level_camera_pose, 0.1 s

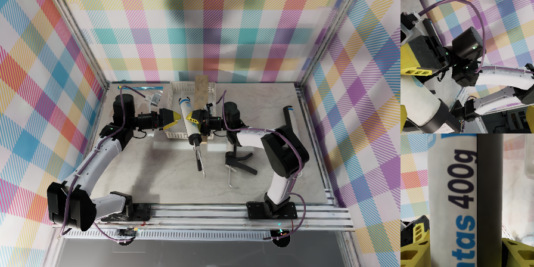R -51 775 516, -99 11 13, 9 99 -13, 49. L -94 664 455, 97 17 19, 24 -88 -41, 100. Camera 980, -1 86 51, 100 1 0
R487694379401511513509599487049 L477666364597517519524412459100

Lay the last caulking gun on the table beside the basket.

R487685379401503513502600497006 L471677360596523518529416454100
